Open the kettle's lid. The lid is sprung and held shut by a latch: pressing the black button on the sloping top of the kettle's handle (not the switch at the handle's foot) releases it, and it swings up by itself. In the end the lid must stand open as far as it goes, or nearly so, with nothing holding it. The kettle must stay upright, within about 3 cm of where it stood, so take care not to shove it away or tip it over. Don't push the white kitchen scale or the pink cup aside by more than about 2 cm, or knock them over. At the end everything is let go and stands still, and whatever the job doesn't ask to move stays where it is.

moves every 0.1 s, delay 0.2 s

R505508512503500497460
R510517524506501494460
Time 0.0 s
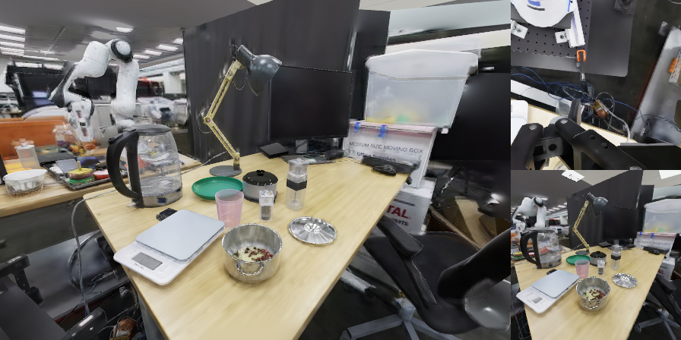C518 R389478337470594484410478536089e376416234

R510517523506501494460
R513522527506501493460
R516524531507501491460
R520526537509501490460
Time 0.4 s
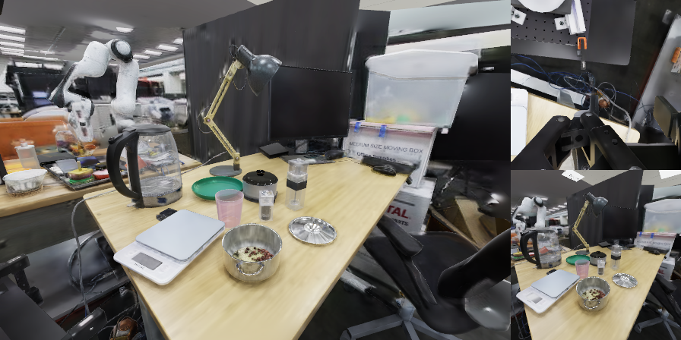C518 R390482342473596489409479536052e376416235

R521528539509501489464
R521529540509501489480
R522529540509501489491
R522529540509501489500
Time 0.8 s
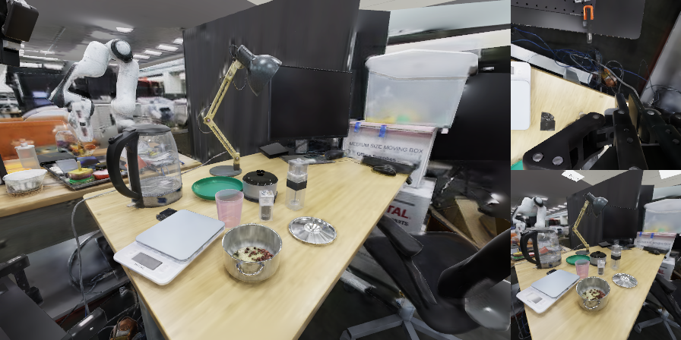C518 R394489352482598498408483536005e376414238

R522528540509501489500
R522528539509501489500
R522528539509501489500
R520526537509502490500
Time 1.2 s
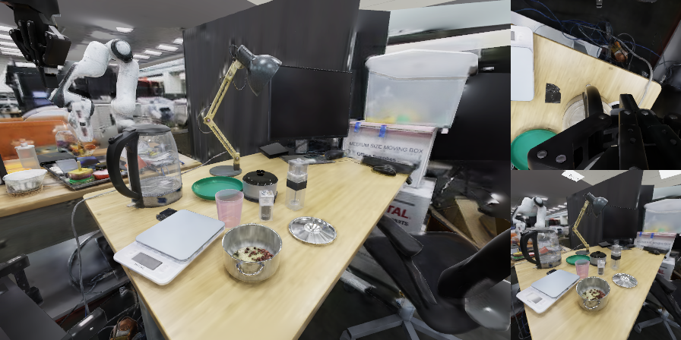C518 R399497364491599509407489535000e376412243

R518523534508502491500
R516519529506502492500
R514515525505502493500
R512512521505502494500
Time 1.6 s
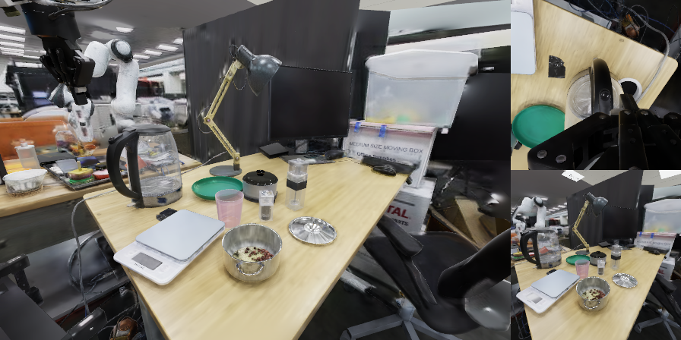C518 R404505374500598518406494535000e376409250

R511510518504502495500
R510508514504502495500
R509507512503502496500
R508506511503502496500
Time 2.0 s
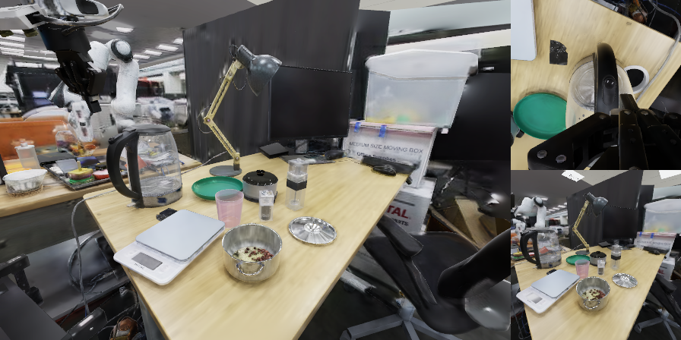C518 R406509380505597522407497535000e377407256

R508505511503502496500
R508505511503501496500
R507505509502501497500
R506504507502501497500
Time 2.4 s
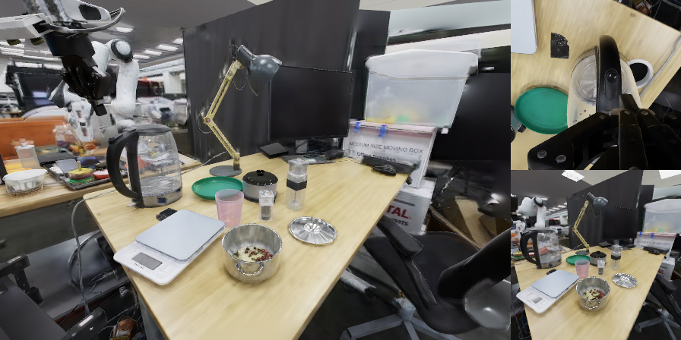C518 R408511382507597524407498536000e377407258

R505502505
R505501505
R505500504
R505500503
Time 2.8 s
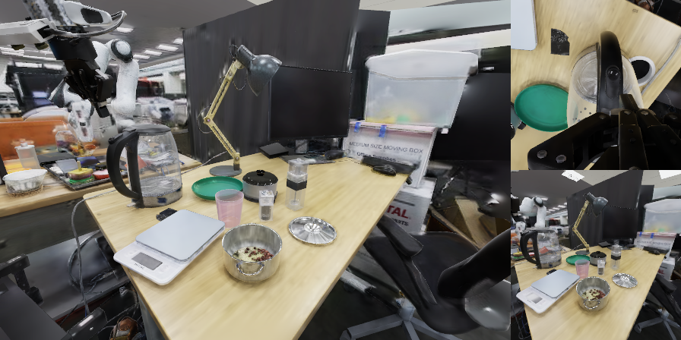C518 R408512383508597525407499536000e377406260

R504500503
R502501502
hold
hold
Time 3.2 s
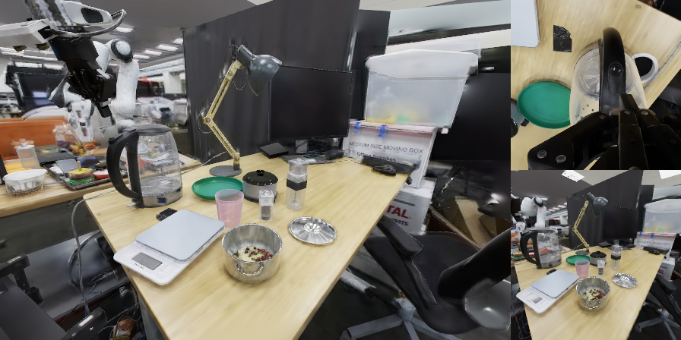C518 R409511384510596526407500536000e377406260

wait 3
R500502499
R500505499
R501507499
R500509499
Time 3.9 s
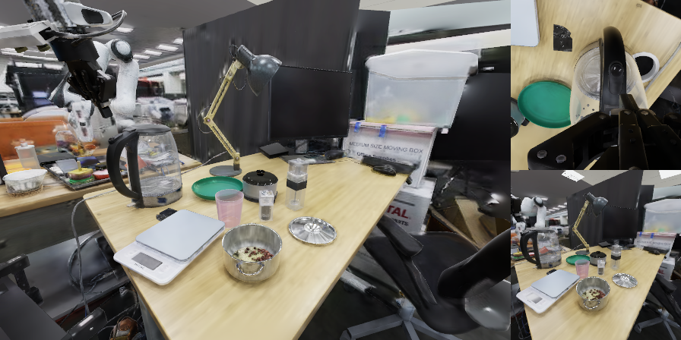C518 R409512384510596526407500537000e377406261

R500510499
R500509499
R500509499
R501510499
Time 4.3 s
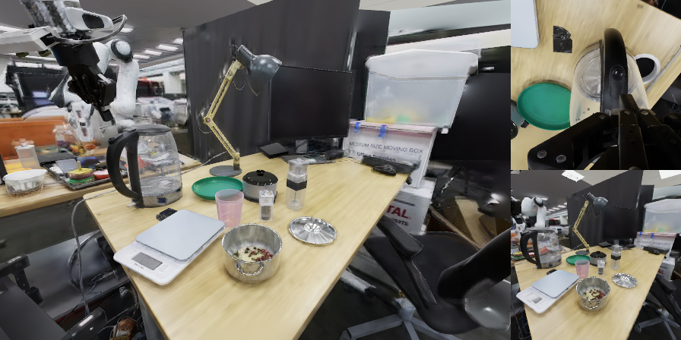C518 R409514384510596526407500537000e377406262

R501509499
R501510499
R500510499
R500509499
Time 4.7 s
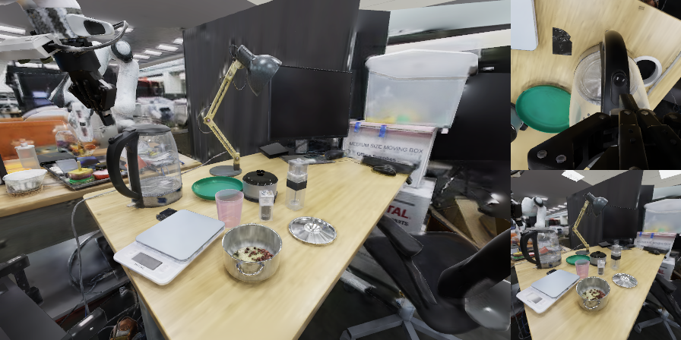C518 R409516384510596526407500537000e378406263

R500509499
R501509499
R501509499
R501509500
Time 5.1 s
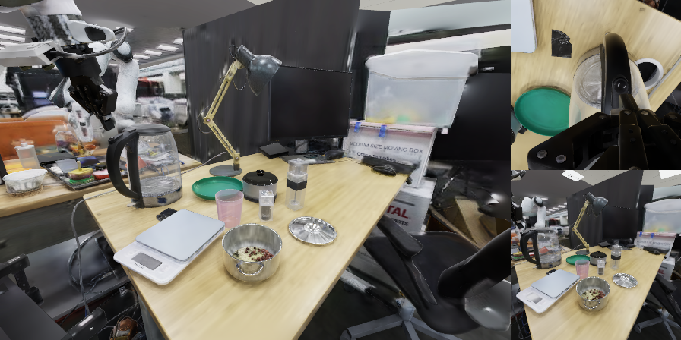C518 R409519384510596526407500537000e378405264

R500510500
R500509500
R500509500
R501508500
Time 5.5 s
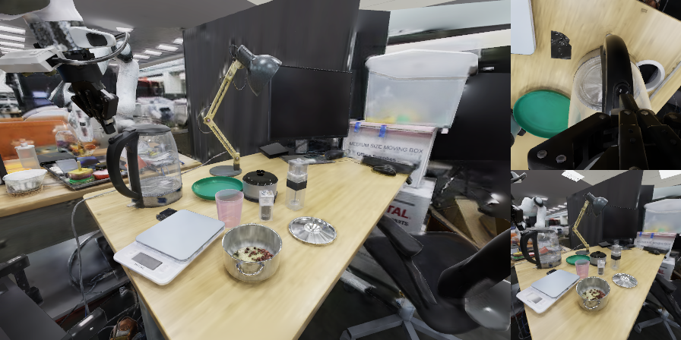C518 R410522384510596526407500537000e379405266

R501507500
R501507500
R501507500
R500508500
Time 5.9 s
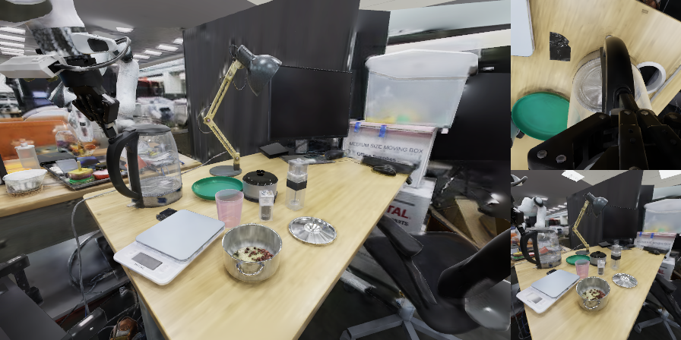C518 R410524384510596526407500537000e380405268

R500509500
R501511499
R501512499
R500513499
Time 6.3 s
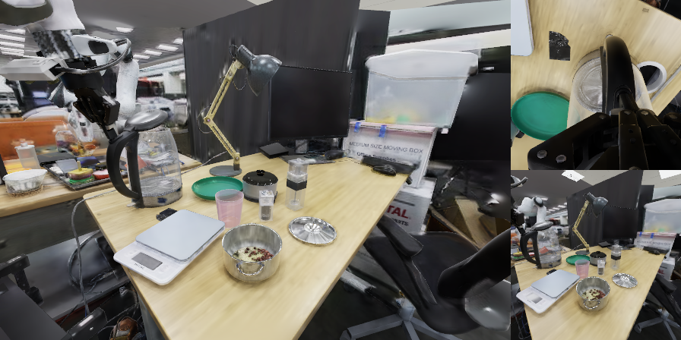C518 R410525384511596527407500537000e380405269

R500514498
R500516498
R500500500500500500500
hold
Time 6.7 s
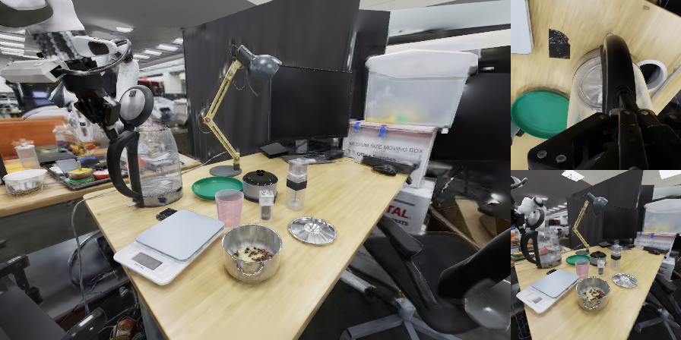C518 R410525385511595528407500537000e380405269

hold
hold
R499488497500500500540
R497476493500500500540
R495460487500500500540
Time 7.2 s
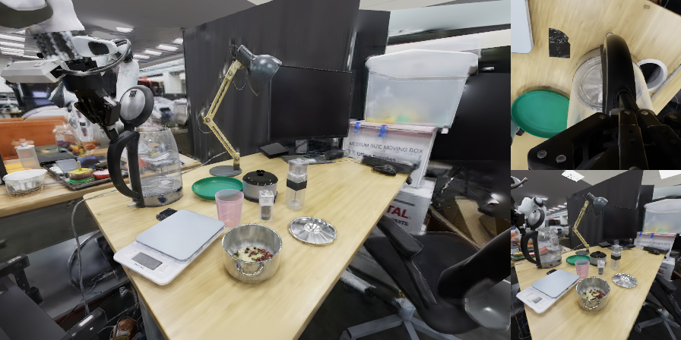C518 R410525385511595528407500537000e380405269

R492446479500500500540
R489442475500500501540
R486443472501499501540
R487458477501499502538
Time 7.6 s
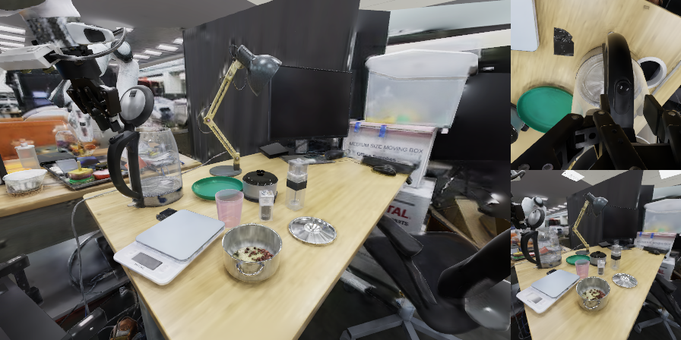C518 R410518383512596527407502537045e377406263

R488474484501499502525
R490487489501499503512
R492496492500499504500
R492499493500499504500
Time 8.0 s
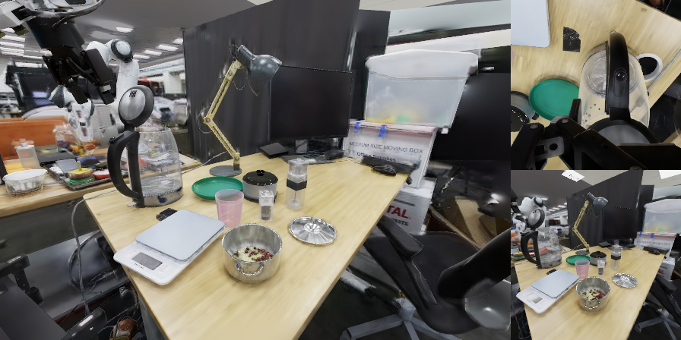C518 R409506379515595527407504537088e373409251

R492499493500499504500
R493497494500499503500
R495496495
R498496496
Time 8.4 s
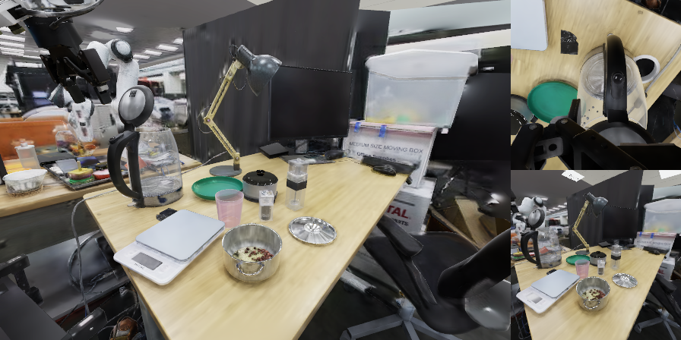C518 R408507378513595527407502538089e373410250

R500497497
R501499498
hold
hold
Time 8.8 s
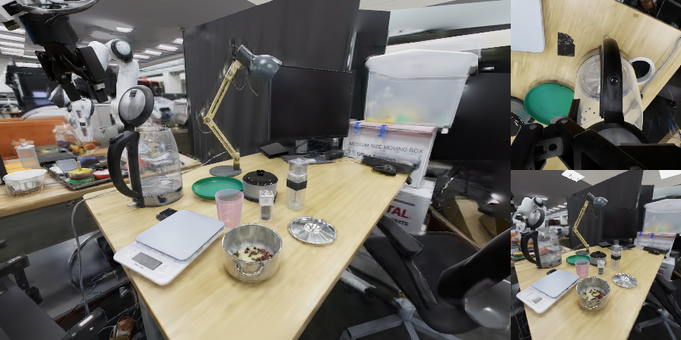C518 R407505377511596527407500537089e373410248

hold
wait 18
R500500502
R500499502
R500499502
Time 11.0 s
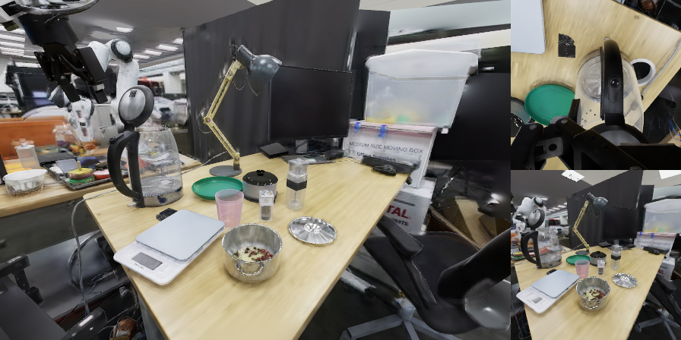C518 R407506376511596527407501537089e373410247

done
